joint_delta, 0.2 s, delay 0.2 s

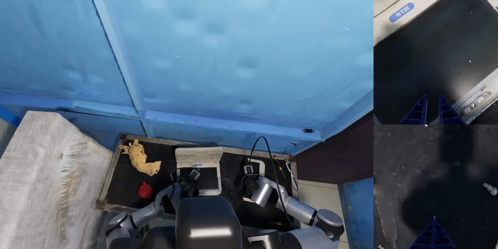R joints -17 -73 46 -116 -35 50 -35, 321 -325 40, 41 3 -91, 5 -100 -1, 1. L joints -27 22 -53 -108 12 72 62, 327 -27 46, 41 -34 -85, -63 -78 1, 15. Camera 56 25 1299, 47 -3 -88, -6 -100 0

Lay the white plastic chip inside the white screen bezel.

R527464487527481451500499 L469445480568488481506501
